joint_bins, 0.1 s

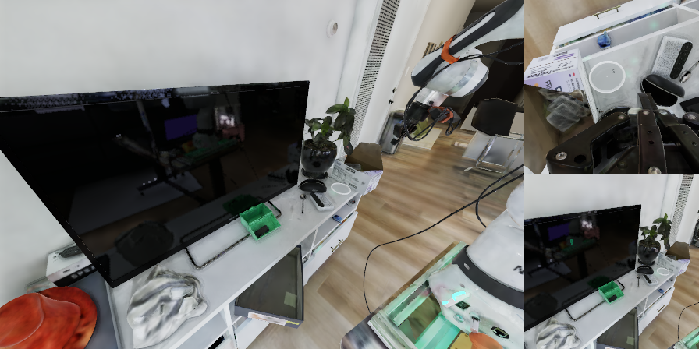R joints -7 -6 -33 -132 15 133 -43, 431 -302 391, 20 13 -97, 9 99 15, 0. Camera 49 577 684, 74 -40 -54, -47 -88 2

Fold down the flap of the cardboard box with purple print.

127 132 127 131 132 128 123 1
